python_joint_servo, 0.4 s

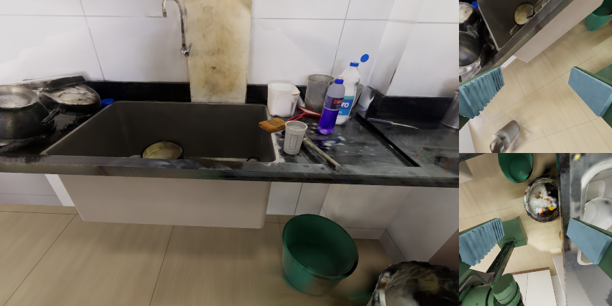R joints 81 50 -68 -77 138 106 23, 389 -580 601, -1 0 -100, -26 -96 1, 86. L joints -23 34 -47 -125 -108 124 -33, 419 466 553, 55 0 -83, -52 -78 -34, 86. Torso joints 539. Base. Camera 136 -2 760, 83 -1 -56, 0 -100 1
right.servo_j([1.417, 0.869, -1.191, -1.338, 2.401, 1.850, 0.397])
right.gripper.move(0.086)
left.servo_j([-0.393, 0.586, -0.818, -2.177, -1.889, 2.160, -0.572])
left.gripper.move(0.086)
torso.move(0.539)
base.move(0.000, 0.000, 0.000)

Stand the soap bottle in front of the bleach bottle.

base.move(0.020, 0.002, 0.012)
